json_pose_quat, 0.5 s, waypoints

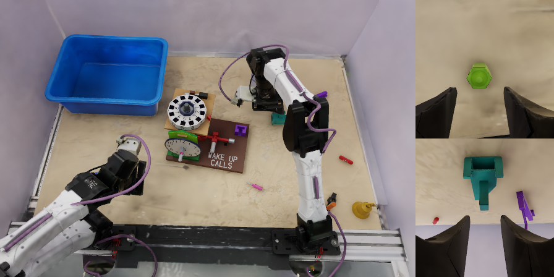R 444 -254 85, 0 -27 -96, 100 -3 1, 36. L 160 228 70, 57 -8 -82, -12 -99 1, 56. Camera -158 -1 963, 47 0 -88, 2 -100 2
{"right": {"position": [0.444, -0.254, 0.085], "rotation": [0.098, 0.712, 0.689, -0.092], "gripper": 0.036}, "left": {"position": [0.160, 0.228, 0.070], "rotation": [0.022, 0.951, -0.056, 0.302], "gripper": 0.056}}

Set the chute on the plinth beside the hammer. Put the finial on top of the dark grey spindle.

{"right": {"position": [0.444, -0.254, 0.087], "rotation": [0.096, 0.714, 0.688, -0.091]}}
